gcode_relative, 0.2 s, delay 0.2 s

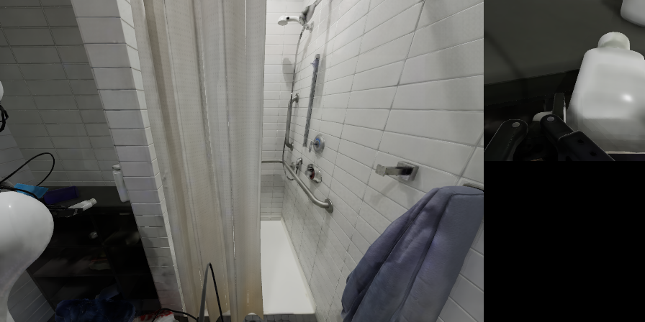R 433 500 497, 85 -3 -53, -4 -100 -1, 71. Camera -20 -362 945, 93 15 -34, 16 -99 0

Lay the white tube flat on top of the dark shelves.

G91 G1 X19.2 Y7.1 Z-2.5 A0.0 B0.0 C0.0 S31.1
